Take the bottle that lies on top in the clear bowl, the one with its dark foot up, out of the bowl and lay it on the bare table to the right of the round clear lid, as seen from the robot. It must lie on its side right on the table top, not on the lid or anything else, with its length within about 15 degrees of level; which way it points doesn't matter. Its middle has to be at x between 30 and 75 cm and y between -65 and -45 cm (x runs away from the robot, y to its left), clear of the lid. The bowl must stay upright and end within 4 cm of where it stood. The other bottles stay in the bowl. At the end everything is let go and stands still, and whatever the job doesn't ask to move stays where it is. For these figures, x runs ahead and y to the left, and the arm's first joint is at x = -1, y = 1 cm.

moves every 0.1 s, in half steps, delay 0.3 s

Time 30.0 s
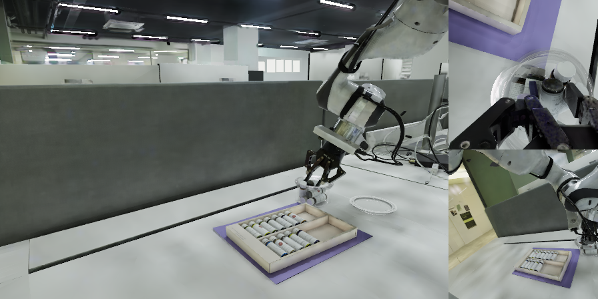C513 R570580466450587502434461564032e608457365

R503504507505500496500
R502504506505500496500
R501504504
R503504501
R504504499
R503504497
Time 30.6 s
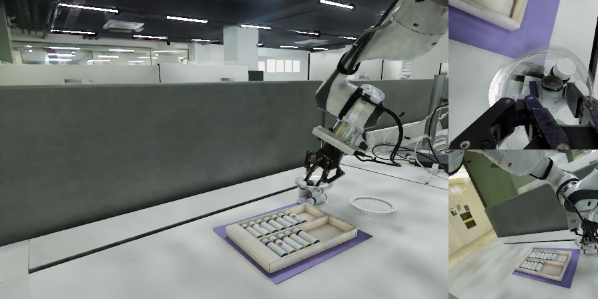C513 R570581467451587504434460564032e608457365

R503504497
R503502497
R503502497
R503502497
R503502497
R503502497
R503500497
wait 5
R501500497500500500468
R501500497500500500468
R499498498500500500472
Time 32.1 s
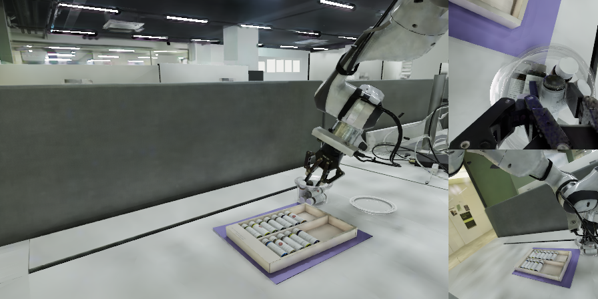C513 R570581467452588505434460563032e607458365

R501498497500500500477
R501498497499500498477
R501498497500500500477
hold
hold
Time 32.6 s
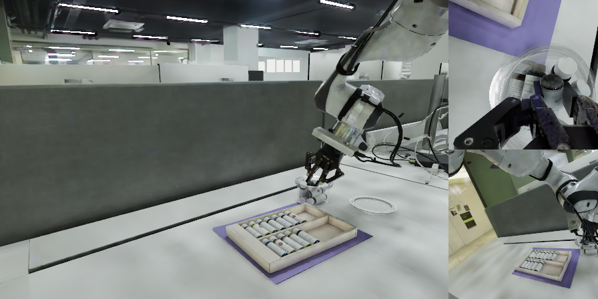C513 R570581467452588505434460563022e607457365

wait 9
R498478494
R498458490
R501420480
R501384476
R530368477502498493490
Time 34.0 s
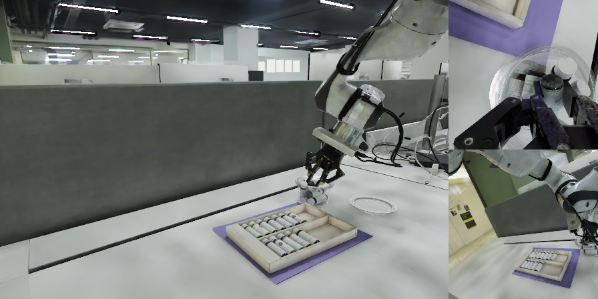C513 R571581467452588505434460563022e607456365

R558364479503496486490
R582398485503494480490
R591434492503494475490
R592464500504494473490
R563484501501496480490
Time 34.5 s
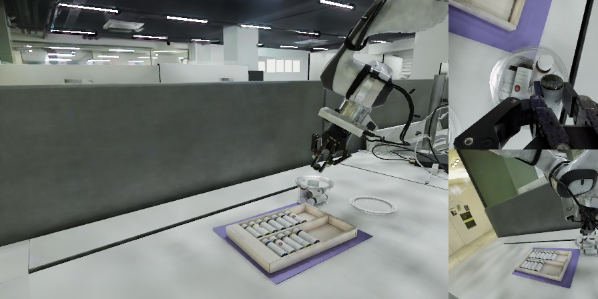C513 R578561465456590508431460560022e609444358

R559496509505494479490
R565500517506494476490
R579502525511492472490
R562498525509494479490
R562504527511492478490
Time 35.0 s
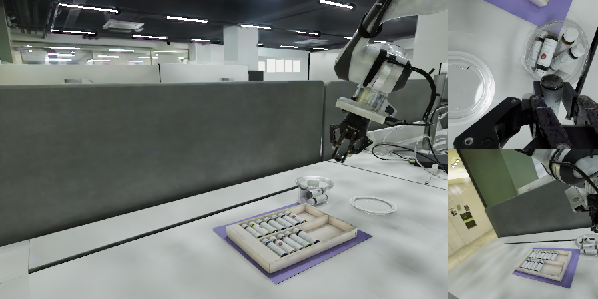C513 R594558465468594509424469557023e610438355

R570510530512492476490
R580516533512490471490
R559514530510492477490
R561520534510490477490
R566526536511490474490
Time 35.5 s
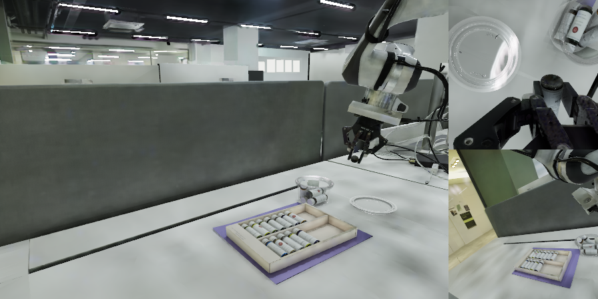C513 R607560467479597513420475554023e611438355

R578532540512490471490
R559526535510492477490
R560530537510490477490
R562534538511490474490
R572540540512488471490
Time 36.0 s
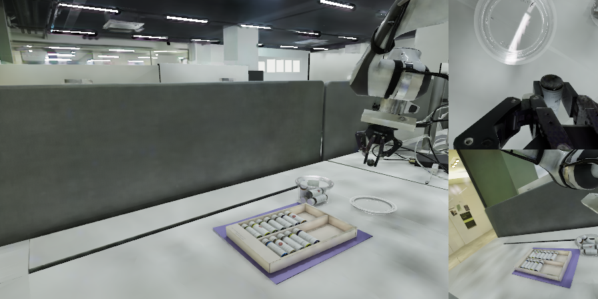C513 R621564469491598518415483550022e611440357

R555534536510490477490
R553542535510490477490
R553546537510490477490
R561554540510490477490
R547544537508492482490
